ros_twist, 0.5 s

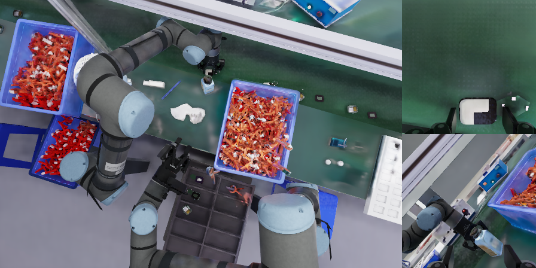R 206 85 253, 97 -21 -12, -23 -64 -73, 60. L 627 98 21, -14 -3 -99, 20 -98 0, 56. Camera 149 1 1008, 15 4 -99, 29 -96 0

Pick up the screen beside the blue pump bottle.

right_twist: {linear: {x: 0.000, y: 0.000, z: -0.001}, angular: {x: 0.00, y: 0.00, z: 0.00}}
right_gripper: {position: 0.060}
left_twist: {linear: {x: 0.000, y: 0.000, z: 0.001}, angular: {x: 0.00, y: 0.00, z: 0.00}}
left_gripper: {position: 0.056}
